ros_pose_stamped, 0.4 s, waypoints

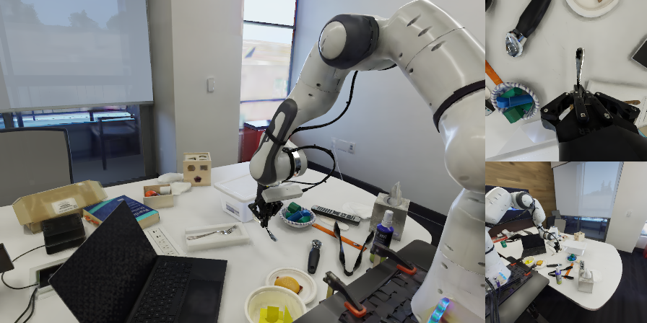R 591 -53 77, 2 0 -100, 23 97 1, 9. Camera -93 583 650, 74 -57 -34, -60 -80 4
pose: {position: {x: 0.5908, y: -0.0531, z: 0.0770}, orientation: {x: 0.115, y: 0.993, z: 0.002, w: 0.012}}
gripper: {position: 0.0088}

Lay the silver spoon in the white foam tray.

pose: {position: {x: 0.6243, y: 0.0003, z: 0.0851}, orientation: {x: -0.183, y: 0.983, z: -0.002, w: -0.005}}
gripper: {position: 0.0002}
